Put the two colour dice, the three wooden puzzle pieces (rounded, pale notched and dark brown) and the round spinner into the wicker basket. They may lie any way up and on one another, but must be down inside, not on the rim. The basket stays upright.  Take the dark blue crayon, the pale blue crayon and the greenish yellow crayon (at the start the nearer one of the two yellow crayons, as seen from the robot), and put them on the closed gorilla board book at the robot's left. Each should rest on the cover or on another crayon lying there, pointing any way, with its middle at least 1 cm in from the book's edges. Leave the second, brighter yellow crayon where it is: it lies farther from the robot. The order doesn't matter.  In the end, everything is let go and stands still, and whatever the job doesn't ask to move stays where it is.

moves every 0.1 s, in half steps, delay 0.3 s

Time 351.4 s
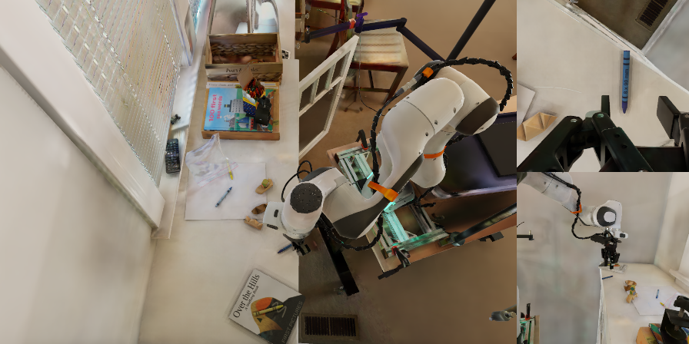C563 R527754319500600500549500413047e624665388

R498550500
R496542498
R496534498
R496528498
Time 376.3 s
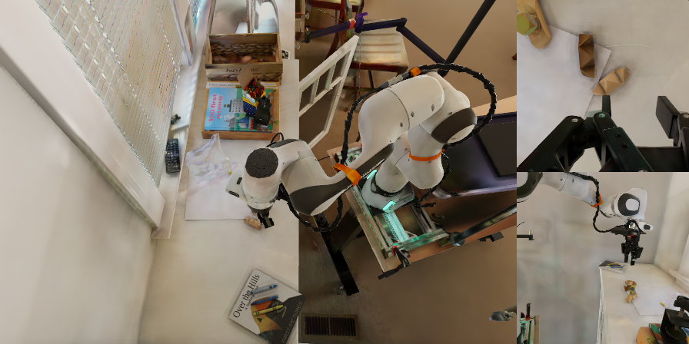C563 R504742337500600502539502408048e613667384

R502540536494492505500
R500536532494492505500
R499534524494494505500
R498530518494494505500
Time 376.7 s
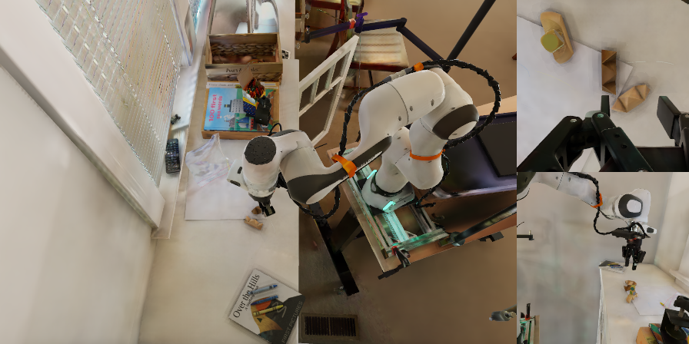C563 R505744345502600502541501409049e615666387

R498528514495494507500
R497526512495494507500
R497524512495494507500
R498524514495496507500
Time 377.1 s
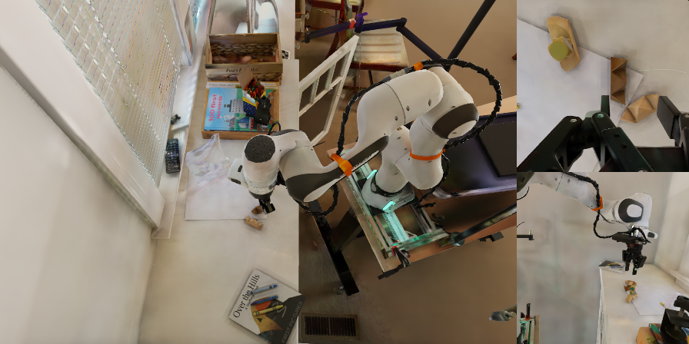C563 R505749349503600502542501409049e616666388

R498522514495496507500
R497518512494496505500
R497512508494494505500
R497508506494494505500
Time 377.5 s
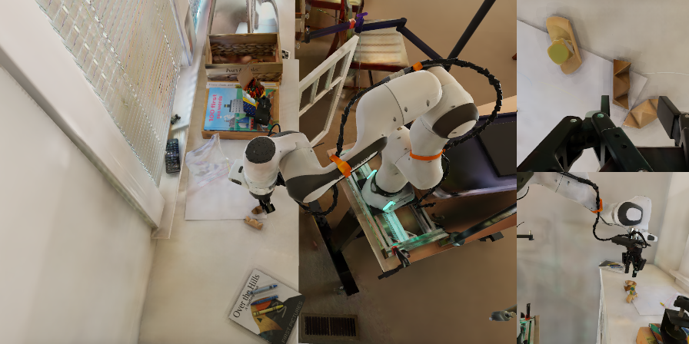C563 R505752349502600502542501409049e616666388

R496506504495496507500
R496506504495496507500
R496506504495496507500
R499506506496496504500
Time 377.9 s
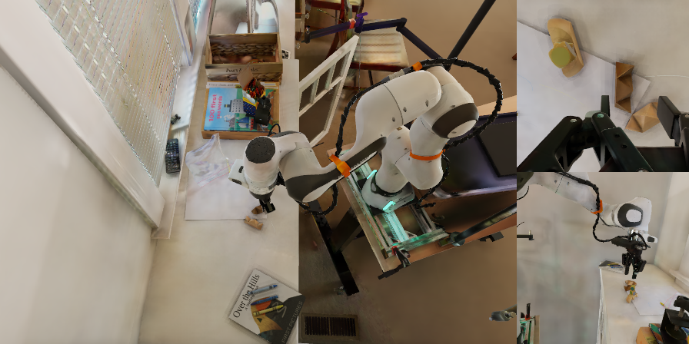C563 R505753350503600502542501409049e616666388

R500504504
hold
hold
hold
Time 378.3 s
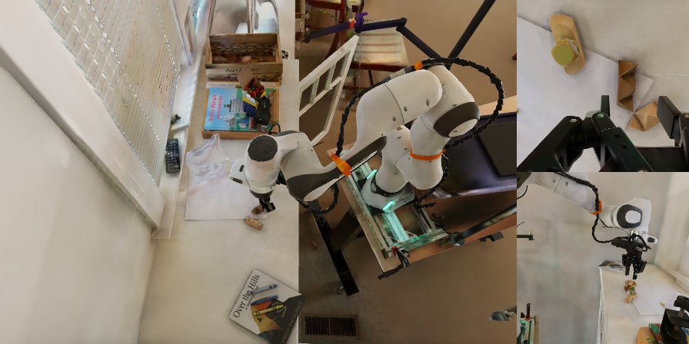C563 R505754351500600501544501410049e617666389

R500500496
R500500496
R500500496
R500500496
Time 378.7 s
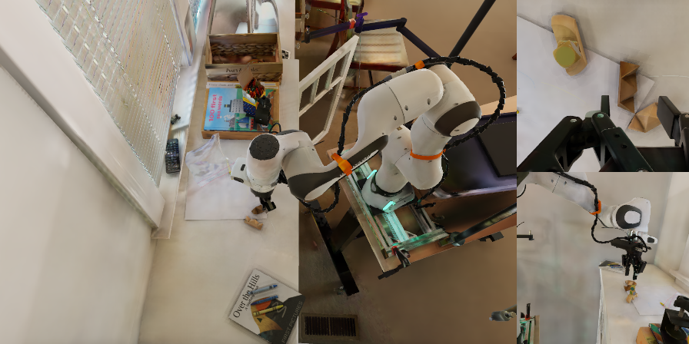C563 R505754351500600500544501410049e618666389

R500500496
R500500496
R500522496498504498492
R500542498500506498492
R500552500500506500494
R498556502500506500500
R496550502500506500500
R496542502500506500500
R494534501
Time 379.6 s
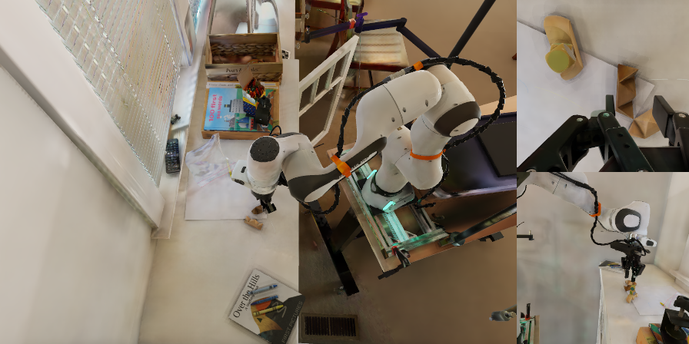C563 R505758351500600499544500410041e617666389

R494528501
R494522501
R494520501
R494522503
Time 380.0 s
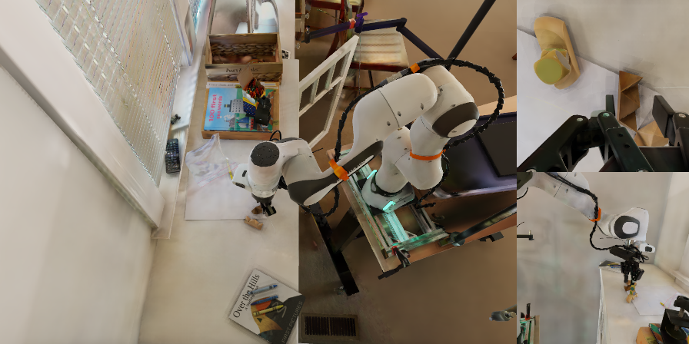C563 R506764351500600499543499410041e616666388

R494524503
R494522503
R494516501
R494512501
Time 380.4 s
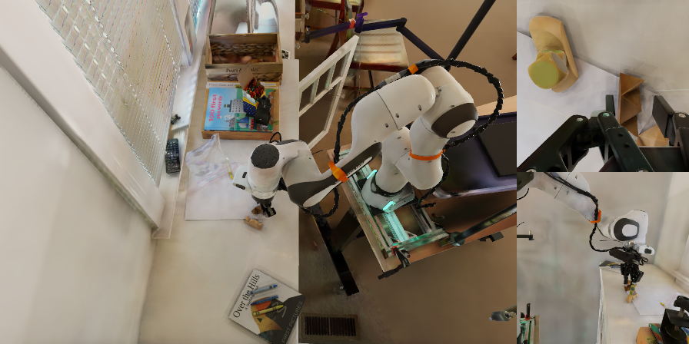C563 R506766351500600499543499410041e616666388

R494508501
R494506501
R494506501502504500460
R496506500502504500460
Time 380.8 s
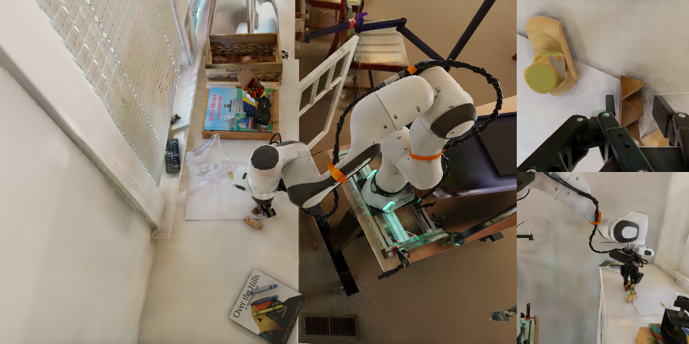C563 R506768351500600499543499410041e615666388

R496504500502504500463
R496502500502502500473
R496500500502500500480
R496500500502500500480
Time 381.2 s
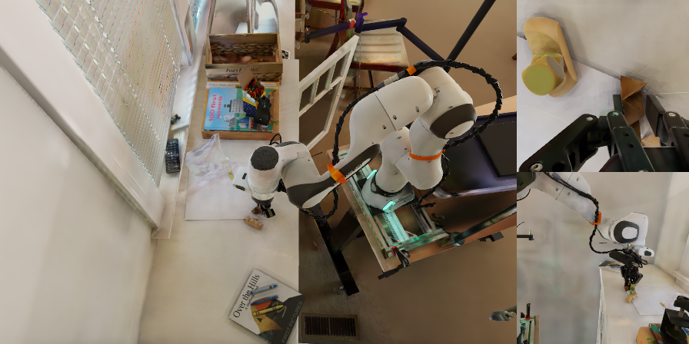C563 R505768351500600499542499409024e615666388

R496500502502500500480
hold
hold
hold
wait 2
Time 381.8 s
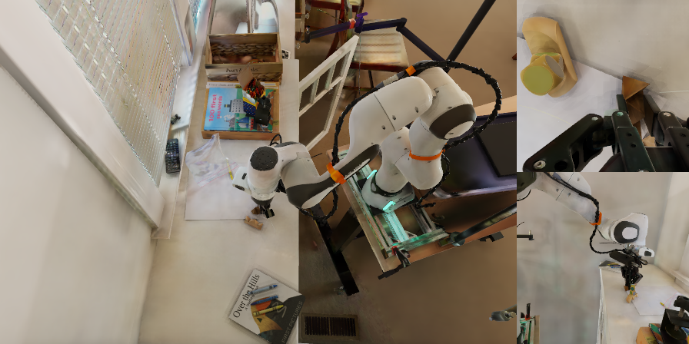C563 R505768351500600499541499409021e614667387

hold
hold
hold
hold
hold
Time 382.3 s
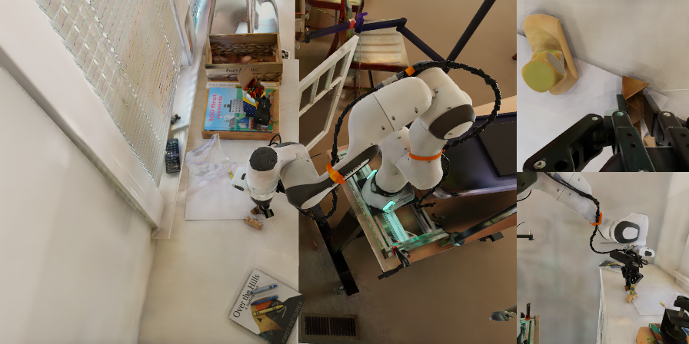C563 R505768351500600500541500409021e614667387

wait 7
R504482500
R502464500
R503428510498498500490
R504394520498496502490
R512372549496490504490
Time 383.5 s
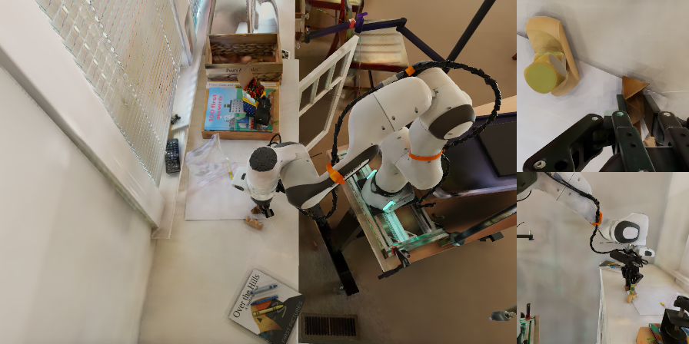C563 R505768351501600501541500409021e614667387

R520364574497484506490
R526378592497480506490
R531398595497478506490
R530420589496476504490
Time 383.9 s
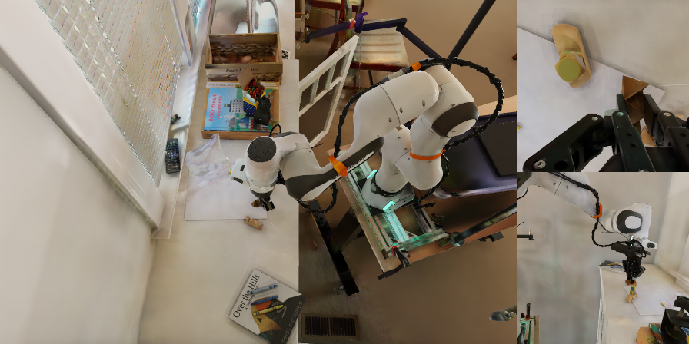C563 R505759354502600502541501409021e616666389

R527436581496476504490
R525444578496476504490
R523448578497476506490
R523450578497474506490
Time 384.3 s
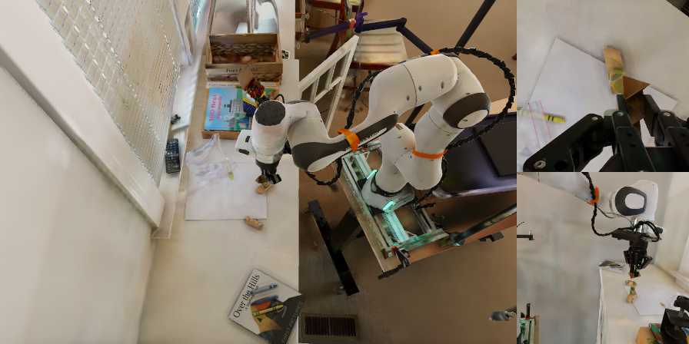C563 R509742370500600502549502413021e626665395

R523450578497474506490
R521450580497474506490
R519452580497474506490
R517452581497472506490
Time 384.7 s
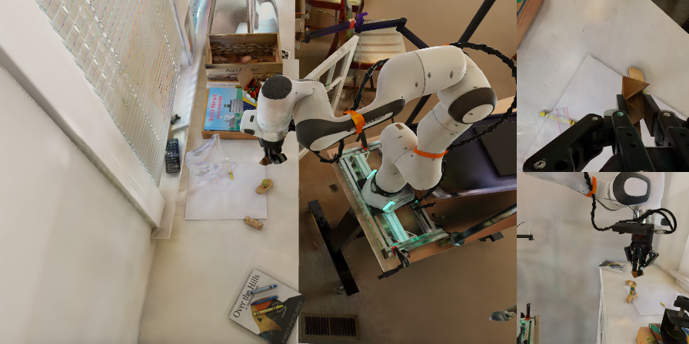C563 R512735383499600502557502418021e632665399

R515452581497472506490
R511452581497472506490
R509454581497470506490
R505456584497470506490
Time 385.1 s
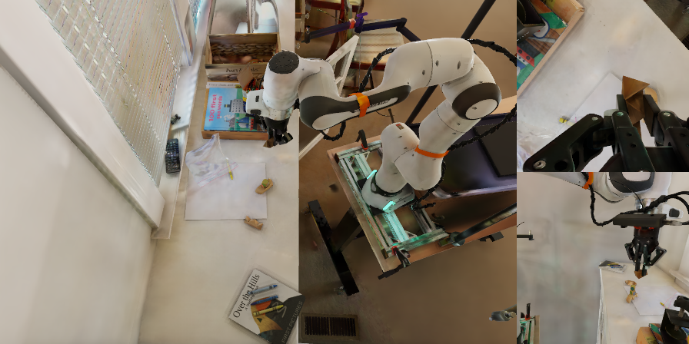C563 R514729397498600502565503424021e636666402

R503458584497470506490
R503460584499470506490
R500464587499470506490
R498466587499470506490
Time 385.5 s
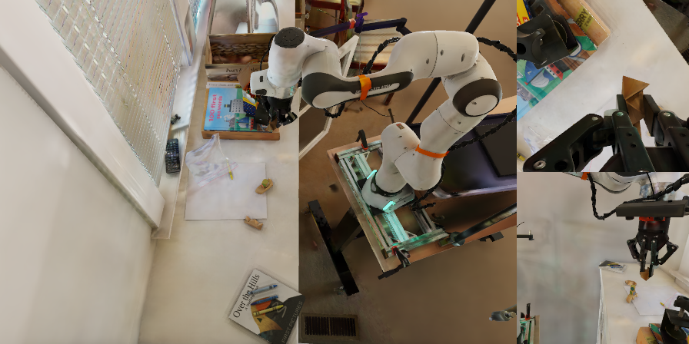C563 R516724411497600501573504431021e639666404

R496468587499470506490
R492472587499470506490
R488476590501470506490
R482482591501470506490
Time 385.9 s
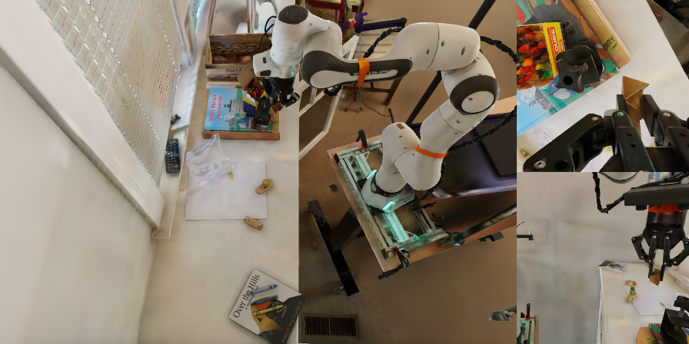C563 R517720425495600501580505440021e639666406

R478486593503470506490
R474492593503472506490
R468494592501472506490
R464496591501472506490
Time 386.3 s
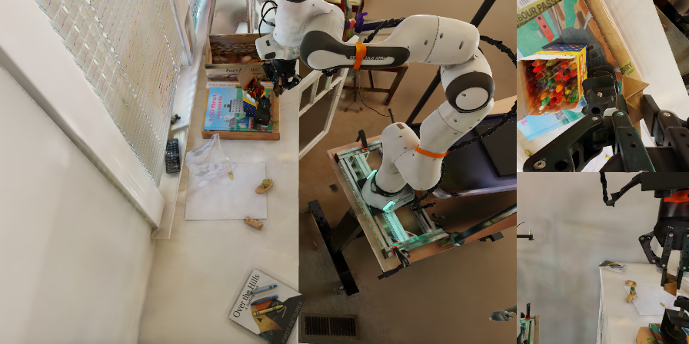C563 R518717439493600501586506450021e638667408

R456498588499472508490
R451498586499472510490
R447500584499472510490
R443502587501474512490
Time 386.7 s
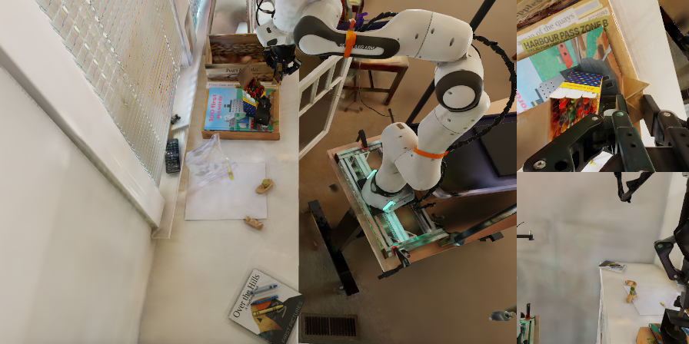C563 R518718455494600502591506460021e633666408

R442504589501474512490
R440506591503474512490
R438510596505476509490
R439514599507478509490
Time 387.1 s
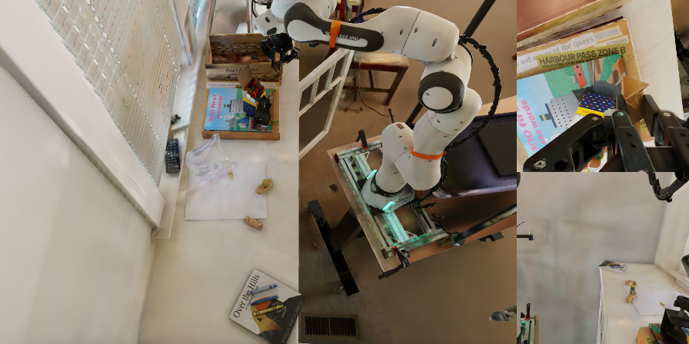C563 R516719468493600500595507470021e623667407

R439518603507478509490
R439524605507480507490
R441526605507480507490
R445532601507482505490e397554536
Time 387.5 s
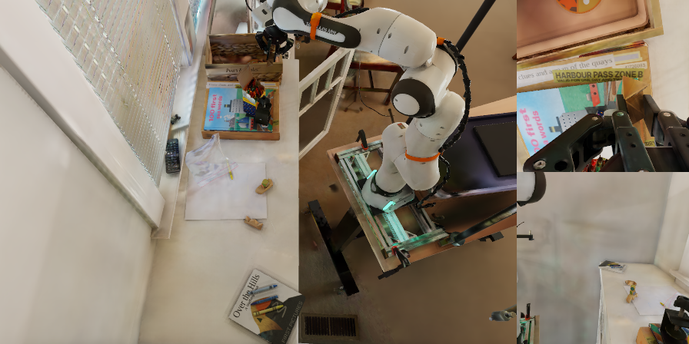C563 R512722480490600498597509480021e610669404

R446534595505482506490e411556546
R447540584503482506490
R449544580503484508490
R452552572501488508490
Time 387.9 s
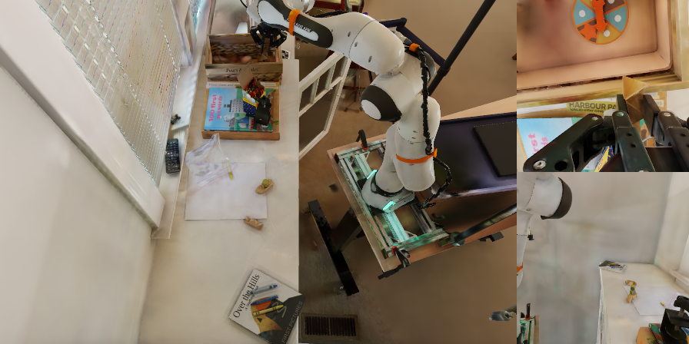C563 R507727492490599500598510486021e596674405

R453558564501490508490
R456566553501492510490
R459570547503494510490
R462544535503494512490
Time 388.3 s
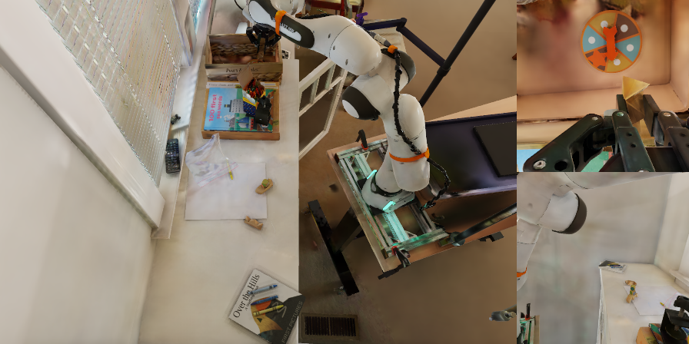C563 R503738505491600500599509492021e585682412

R466540524504496514490
R470536517504496514490
R473534513504496516490
R475534511502496516490
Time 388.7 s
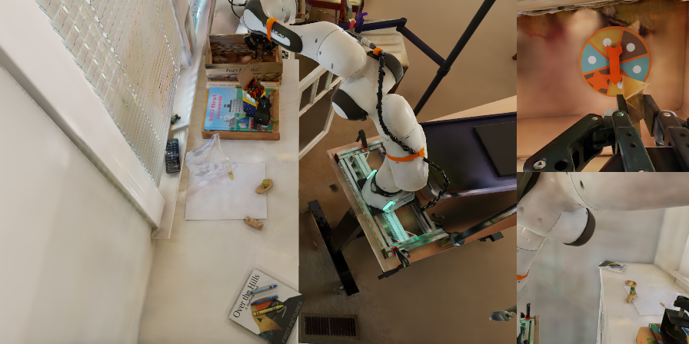C563 R501749509493600499599507493021e580687415

R477530509502496516490
R479522506502496514490e513490505
R479510506502496514490e515488504
R481506506502496514490
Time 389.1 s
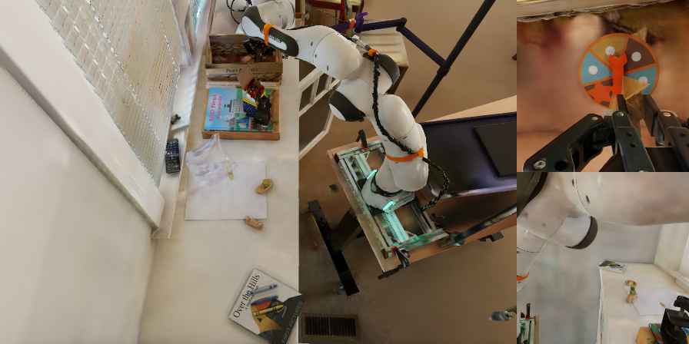C563 R500757511493600500600507493021e578688416

R485500508503498512490
R487500508505498511490
R487502508505498511490
R489504505503496512490
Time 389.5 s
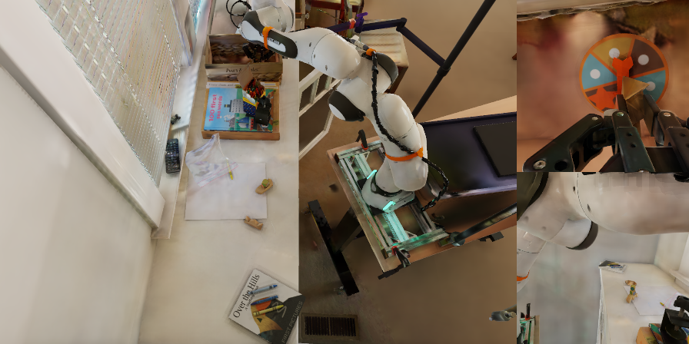C563 R499762511492600499599508493021e578689416

R489498505503496512490
R489494505503496512490
R487488506503496512490
R487486506503496512490
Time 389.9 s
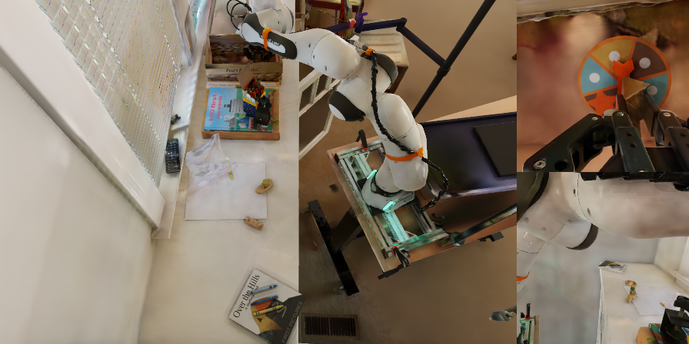C563 R499764511491600499599508493021e578689416

R487486506503496512490
R487486506503496512490
R490486501503498510490
R494488499501498508490
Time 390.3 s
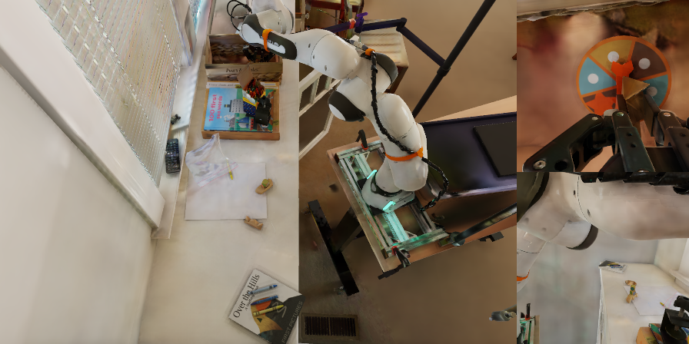C563 R499764511491600499599509494021e578689416

R497492494499500506490
R497496494
R498500496
hold
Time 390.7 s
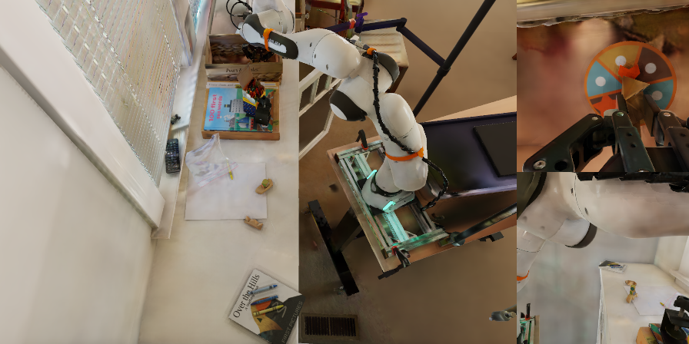C563 R497763512488599501599512495021e578688416

R498504500
hold
hold
hold
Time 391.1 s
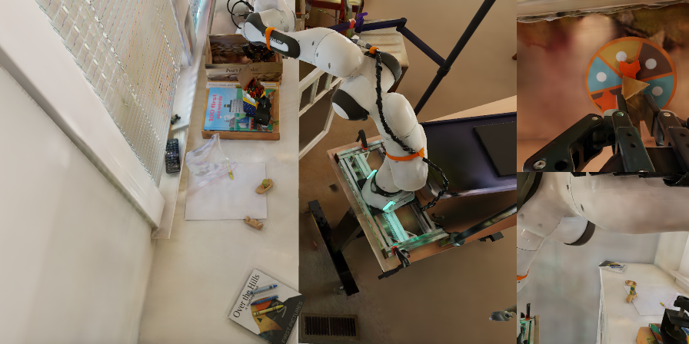C563 R497762511486599500599514495021e580687416

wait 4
R498500504500500500514
R498500504500500500512
R498500504502500500512
R500500504
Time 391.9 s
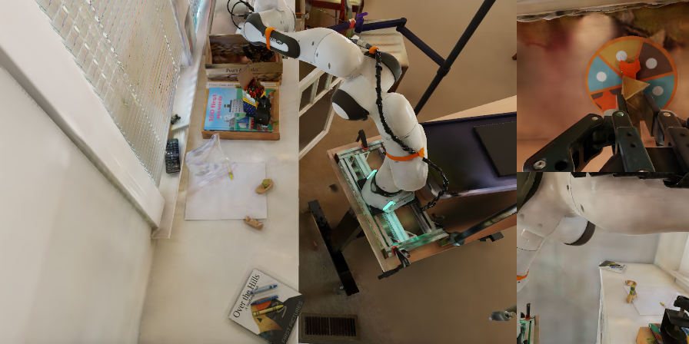C563 R497763511486599500599514495020e580687416

hold
hold
hold
hold
